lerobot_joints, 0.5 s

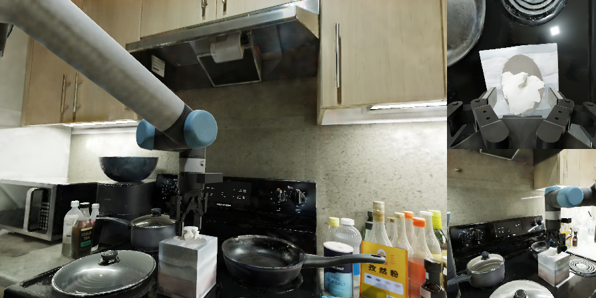R joints -214 -86 114 -117 -90 74, 467 -158 146, -1 0 -100, -95 31 1, 69. Camera -123 -373 320, 98 21 8, 20 -98 3
{"j1.pos": -214.5, "j2.pos": -86.4, "j3.pos": 113.7, "j4.pos": -117.1, "j5.pos": -90.0, "j6.pos": 73.6, "grip.pos": 81}

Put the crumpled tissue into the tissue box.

{"j1.pos": -215.4, "j2.pos": -90.4, "j3.pos": 113.8, "j4.pos": -113.3, "j5.pos": -90.1, "j6.pos": 69.7, "grip.pos": 81}
